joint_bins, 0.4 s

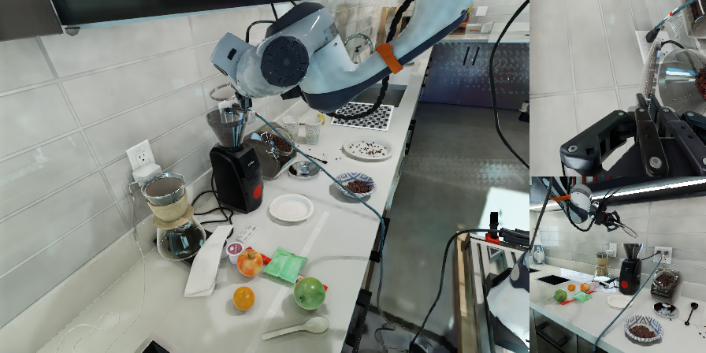R joints -13 5 18 -113 -96 136 23, 727 -64 444, 72 -63 -29, -22 19 -96, 9. Camera 302 529 622, 43 -72 -55, -88 -48 -7

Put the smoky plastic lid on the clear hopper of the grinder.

128 130 127 131 128 129 127 0
